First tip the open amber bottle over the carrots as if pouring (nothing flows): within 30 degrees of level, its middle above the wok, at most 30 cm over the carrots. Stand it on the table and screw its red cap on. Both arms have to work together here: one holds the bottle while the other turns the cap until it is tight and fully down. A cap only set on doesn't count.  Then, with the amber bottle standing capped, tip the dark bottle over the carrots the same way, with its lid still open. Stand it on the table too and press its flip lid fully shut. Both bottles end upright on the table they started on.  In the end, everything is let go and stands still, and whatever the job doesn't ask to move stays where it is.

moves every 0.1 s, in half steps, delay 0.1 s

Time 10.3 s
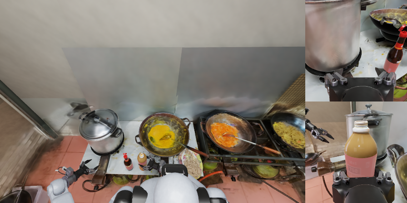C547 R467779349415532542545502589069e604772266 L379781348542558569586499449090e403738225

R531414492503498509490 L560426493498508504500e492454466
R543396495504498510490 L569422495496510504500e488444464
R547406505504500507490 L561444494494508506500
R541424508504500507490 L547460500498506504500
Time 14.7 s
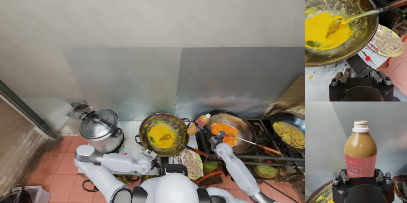C547 R592731408476528593590541511069e645730257 L511785345534587536576498435040e399695328

R577498523495522521490 L551548490497498511500
R576502522495520524490e494512500 L550552489497498511500
R576500522497520523490e493512501 L550552491498498510500e610504569
R579508519495522524490 L547554494497498508500e613492561
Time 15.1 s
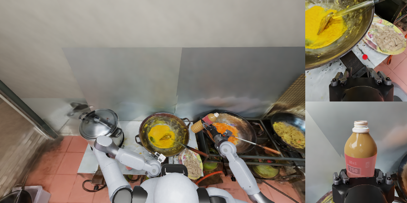C547 R606732412485528595583555497069e643734257 L521795342527590535577502436040e419700344

R576506519498522527490 L541554502498498513500
R577506520499522528490 L539558507498498513500
R574510520498520527490 L542560504498498510500e597508529
R576510519499520528490 L538562508498498507500e591502524
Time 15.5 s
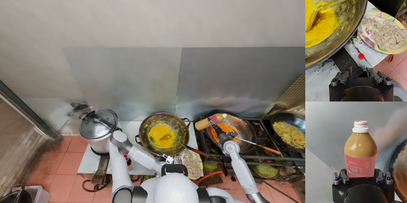C547 R620734415493528596570570485069e640739257 L530806342520592534577506437040e439702353

R575512517501522530490 L532560516500500508500
R575516517499522531490 L525564520500498508500
R570516519499520531490 L526564519498498507500
R572516517501520530490 L522566523e545524501
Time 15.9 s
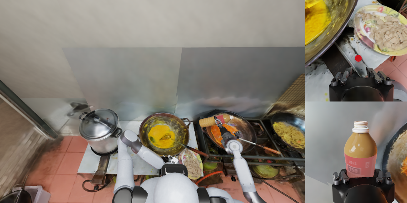C547 R633737419501527596550583476069e637744260 L536818345515593533577510437040e452705355

R570520516501522530490 L518564527498500504500e540520501
R570522516501522533490 L505540520
R565520516502518531490 L500514508
R544512511501512518490
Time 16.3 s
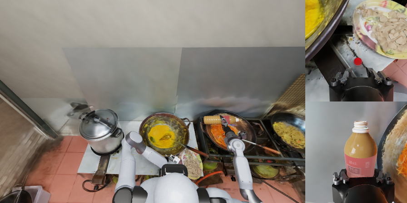C547 R645740421508528596530591471069e633749263 L538826349514593533577511437040e457708355

R537512509501510516490
R534512509502510517490
R538516508501512518490
R525508506501508513490
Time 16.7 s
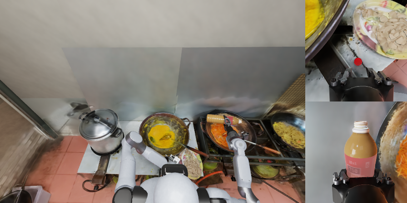C547 R653744423513529595514594470069e631752266 L538826349514593533577511437040e457708355

R520504506503506509490
R518506505503506509490
R518506505500504508490
R515502505501504507490
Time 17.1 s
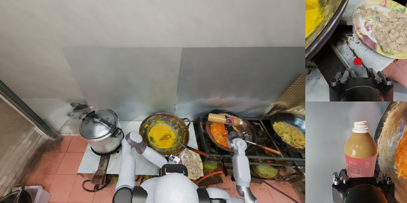C547 R656746424515529595508595470069e629753268 L538826349514594533577511437040e457708355

R514502503501504507490
R511504503501504507490
R514504503500504506490
R513502505
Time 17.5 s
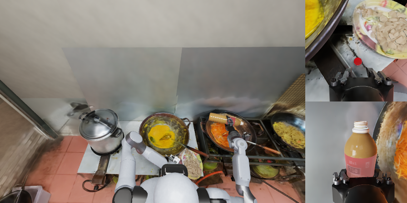C547 R658746424516529594503595470069e629754269 L538826349514594533577511437040e457708355

R508500503
hold
hold
hold
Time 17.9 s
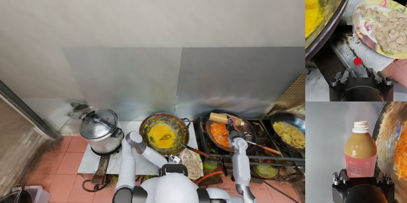C547 R659746424516529594503595470069e629754270 L538826349514594533577511437040e457709355

L503522509
L508542517
L506550524
L507542521
L502532517
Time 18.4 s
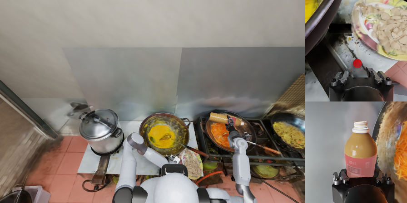C547 R659746424516529594502595470069e629754270 L540834351514594532577510437040e459712354

L502526514
L504522513
L504518510e514502500
L503514509e514498500
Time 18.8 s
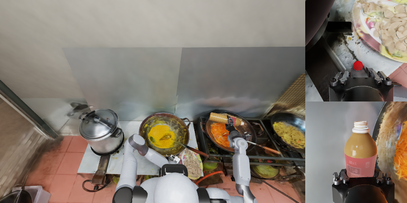C547 R659746424516529594502595470069e629754270 L541839353514594532577510437040e461715354

L501510510
L501510513
L503510509
L501512507
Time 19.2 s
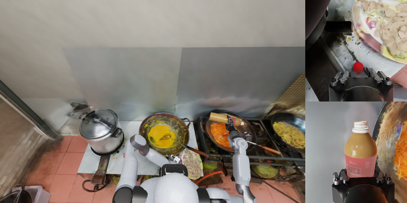C547 R659746424516529594502595470069e629754270 L541841354514594532577511437040e463715353

L503508506
L501504504503500500460
L501500504501500499460
L500500503500500500471
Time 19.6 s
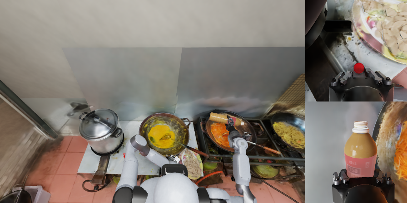C547 R659746424516529594502595470069e629754270 L541843355514594533577511437029e463716353

L498498504500500500471
L500498503500500500471
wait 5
R486494497500496494490 L499484493
R472488494498490486490 L499468484503500500490
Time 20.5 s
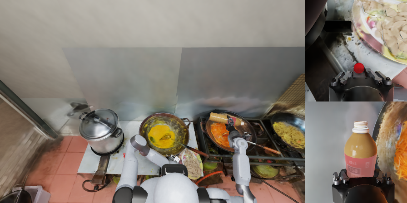C547 R659746424516529594504595470069e629753269 L541842355513594532577511437030e463715353

R451480489496484476490 L501452477
R441476487495482469490 L499446470500498500490
R432476487495480469490 L495442474
R432476487495480469490 L495442474
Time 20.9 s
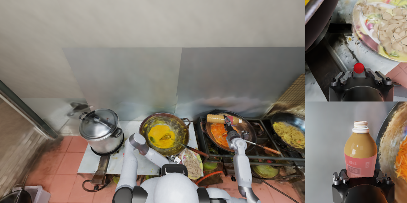C547 R650742423511529595523592469069e632750266 L540833351513593534577512438030e462711354

R434478486497480467490 L489442477503500500490
R432480487497480467490 L488442478
R432484487497478470490 L484442480
R431482486497478470490 L481442485500498500490
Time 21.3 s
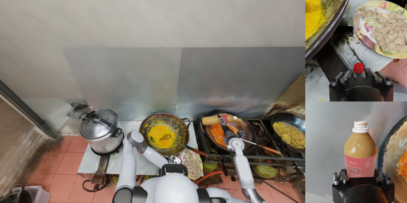C547 R637738420504530595547584472069e637744263 L538822347512593535577513438030e459705356

R431486486498480469490 L478442488
R428486485499480470490 L478442488
R428490485498480472490 L473444489
R428488485499480470490 L472444491497500500490
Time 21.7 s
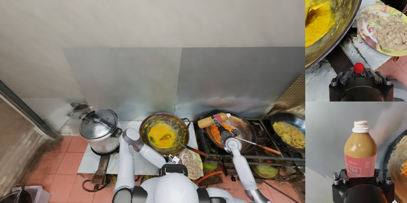C547 R622734417496532595569569480069e641737261 L532809344512593535578513439030e452697356

R428488485501478472490 L469446494
R427492484501478475490 L470446498
R430496484501480477490 L465448495
R427496484501480477490 L463448496500498500490
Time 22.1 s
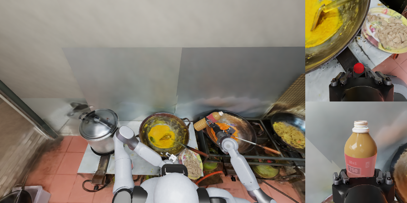C547 R608733414488533594583555491069e644732261 L526798343512593534578512439030e444689355

R427494484503482477490 L463450499
R425494485505482479490 L465452501497500500490e457440480
R424498484503480480490 L462454500e455436479
R427498484505480482490e514468512 L460454507
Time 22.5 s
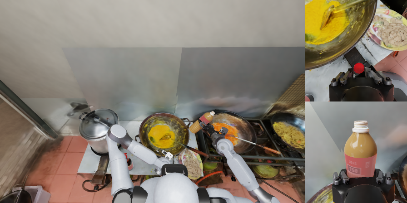C547 R593732412481534592591542504069e646727263 L518789343511594532579511440030e434680351

R428498483505482485490e512470510 L460460502
R430502481505482485490 L463462502499498499490
R427500481505482485490 L466466502
R428502483503482486490 L466466505
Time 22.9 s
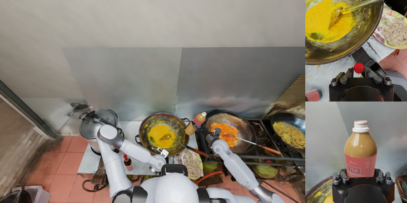C547 R580733408473534590594530517069e648724265 L510781344511594532579511440030e424672345

R427500481504482490490 L467470503e457468466
R428502480506484492490e500498517 L469470505499500501490e458472465
R428502477504484490490e501498518 L467474503
R428500477504482490490 L470474506
